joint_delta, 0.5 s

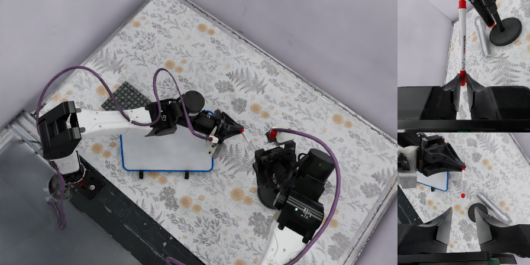R joints 10 93 103 -63 -35 -32, 353 -158 278, 38 64 -67, 83 -55 -6, 44. L joints -34 104 70 14 32 54, 407 -47 187, 38 -88 -28, -73 -10 -67, 13. Camera 112 -133 1086, 23 18 -96, 63 -78 0

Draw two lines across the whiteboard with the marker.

R500500500500500500501 L500503504498495496487
